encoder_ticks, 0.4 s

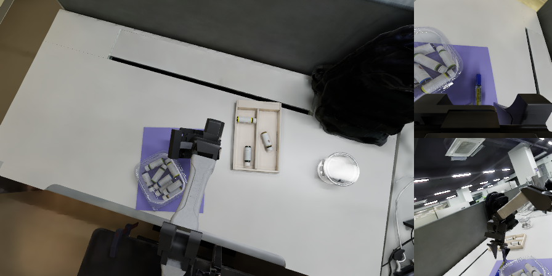R joints 2 150 130 -59 -39 -97, 549 89 53, 14 63 -76, 95 13 28, 52. Camera 402 -16 905, 20 7 -98, 30 -95 0
2068,3751,3533,1375,1606,941,52

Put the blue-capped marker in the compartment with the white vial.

2068,3803,3556,1362,1600,927,52
